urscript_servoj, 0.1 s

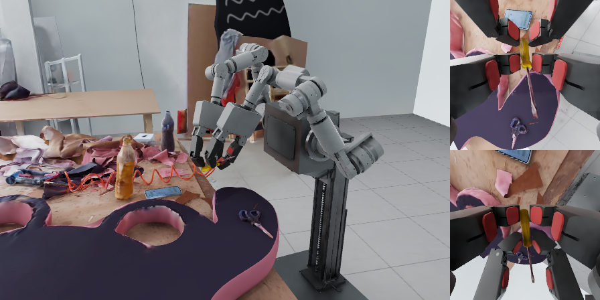R joints 69 98 102 81 20 55 77, 509 -69 157, 31 31 -90, -88 -25 -40, 3. L joints -61 105 6 -72 -128 78 -12, 476 -20 181, 43 -16 -89, -89 -24 -39, 11. Torso joints 575. Base. Head 0 36. Camera 1038 1458 831, -36 -87 -34, -92 38 0
servoj([1.2070, 1.7119, 1.7734, 1.4112, 0.3477, 0.9638, 1.3485]) # right
rq_move(249) # right
servoj([-1.0694, 1.8398, 0.1041, -1.2608, -2.2302, 1.3558, -0.2007]) # left
rq_move(229) # left
set_torso([0.575])
set_base([0.000, 0.000, 0.0000])
set_head([-0.0001, 0.6199])

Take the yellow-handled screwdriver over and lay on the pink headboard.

servoj([1.2051, 1.7119, 1.7715, 1.4093, 0.3458, 0.9620, 1.3495]) # right
rq_move(141) # right
servoj([-1.0693, 1.8393, 0.1024, -1.2608, -2.2301, 1.3553, -0.1998]) # left
rq_move(255) # left
set_head([-0.0001, 0.6180])
